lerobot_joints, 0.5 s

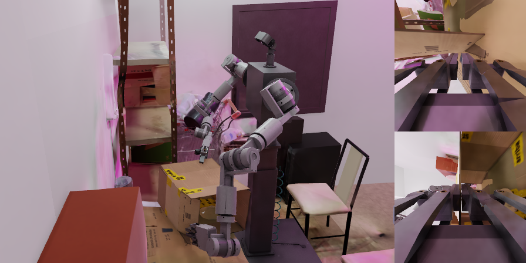R joints 130 -79 -153 -81 27 -3 98, 318 140 286, 25 97 -5, 12 -8 -99, 2. L joints 34 36 81 -50 100 96 -104, 415 522 142, 37 -84 -40, -8 40 -91, 7. Camera 514 1774 1060, -10 -93 -34, -99 11 0
{"right_j1.pos": 130.4, "right_j2.pos": -78.5, "right_j3.pos": -152.9, "right_j4.pos": -81.4, "right_j5.pos": 26.6, "right_j6.pos": -2.8, "right_j7.pos": 97.9, "right_grip.pos": 3, "left_j1.pos": 33.6, "left_j2.pos": 35.6, "left_j3.pos": 80.9, "left_j4.pos": -50.3, "left_j5.pos": 99.9, "left_j6.pos": 96.0, "left_j7.pos": -104.3, "left_grip.pos": 9}

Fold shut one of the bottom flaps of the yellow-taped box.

{"right_j1.pos": 130.4, "right_j2.pos": -78.5, "right_j3.pos": -152.9, "right_j4.pos": -81.3, "right_j5.pos": 26.6, "right_j6.pos": -2.6, "right_j7.pos": 97.8, "right_grip.pos": 0, "left_j1.pos": 28.2, "left_j2.pos": 34.5, "left_j3.pos": 82.3, "left_j4.pos": -59.3, "left_j5.pos": 102.3, "left_j6.pos": 92.9, "left_j7.pos": -98.7, "left_grip.pos": 0}
